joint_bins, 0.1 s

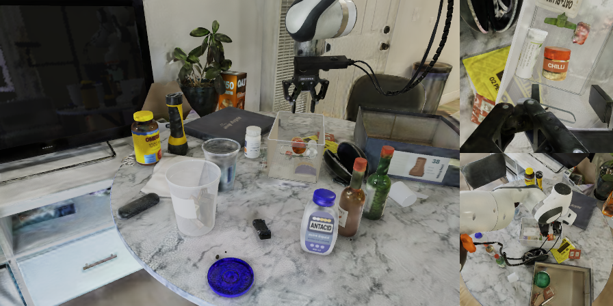R joints -6 45 -8 -82 6 128 21, 702 -157 153, -2 -2 -100, 60 80 -3, 57. Camera 149 607 458, 69 -57 -45, -64 -77 0

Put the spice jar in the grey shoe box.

128 132 128 131 128 129 128 163
